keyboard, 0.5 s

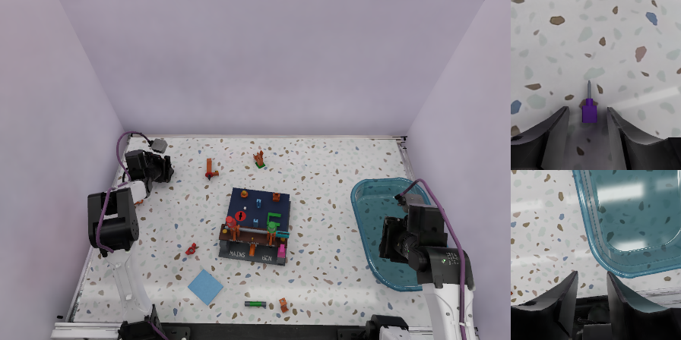R 337 773 287, 8 82 57, 99 0 -13, 31. L -347 977 675, 23 52 83, 97 -1 -26, 41. Camera 996, -1 83 56, 100 1 0

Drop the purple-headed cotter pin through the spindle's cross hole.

L> r1 x41
